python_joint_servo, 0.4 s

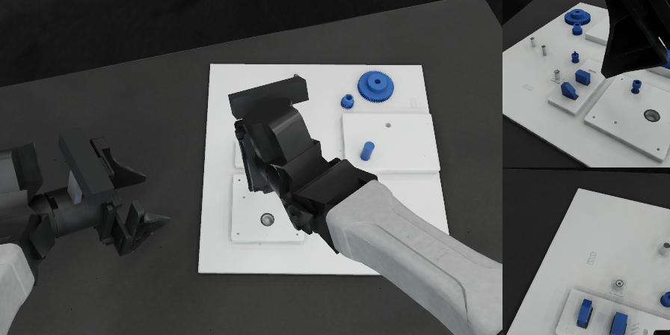R joints 20 112 81 -10 12 13, 488 -97 85, 76 6 -65, 5 -100 -3, 28. L joints -6 120 87 -18 58 45, 471 76 90, 25 -88 -41, -96 -28 1, 73. Camera 169 6 763, 42 -11 -90, -27 -96 -1
right.servo_j([0.355, 1.959, 1.405, -0.177, 0.212, 0.221])
right.gripper.move(0.028)
left.servo_j([-0.105, 2.091, 1.513, -0.305, 1.009, 0.794])
left.gripper.move(0.073)

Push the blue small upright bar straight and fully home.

right.servo_j([0.385, 2.108, 1.742, -0.541, 0.339, 0.430])
